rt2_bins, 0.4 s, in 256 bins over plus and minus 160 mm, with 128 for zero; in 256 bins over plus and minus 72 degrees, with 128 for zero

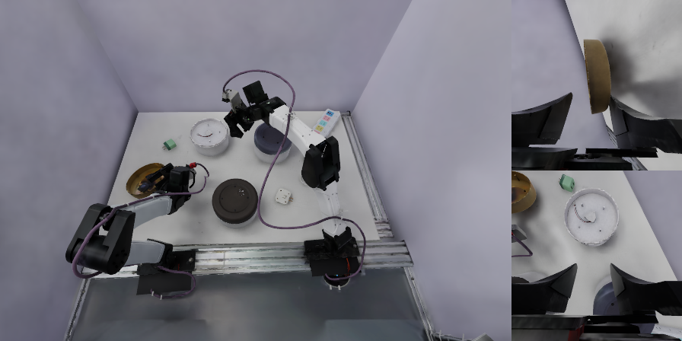R 477 28 175, 38 66 -64, 87 -50 -1, 70. L 293 361 79, 68 57 -47, -36 -31 -88, 77. Camera -135 6 857, 51 -5 -86, -8 -100 2

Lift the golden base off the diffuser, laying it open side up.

0 128 128 127 128 128 128 53 116 120 120 128 128 128 23
